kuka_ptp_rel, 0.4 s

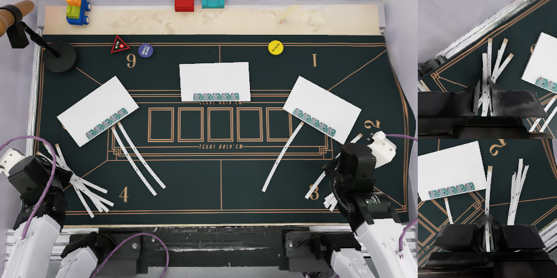R joints 1 61 28 -26 26 39, 234 -354 65, 48 -44 -76, -69 -72 -2, 9. L joints 27 69 20 -4 -20 -24, 204 457 26, 34 54 -77, 84 -54 0, 20. Camera 209 17 813, 12 -1 -99, -1 -100 1

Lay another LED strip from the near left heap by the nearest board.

R: PTP_REL {A1 13.50, A2 6.25, A3 2.99, A4 -1.23, A5 3.89, A6 8.75}
R: GRIP(1.3)
L: PTP_REL {A1 -0.03, A2 0.00, A3 -0.12, A4 0.13, A5 -0.01, A6 -0.01}
L: GRIP(18.7)
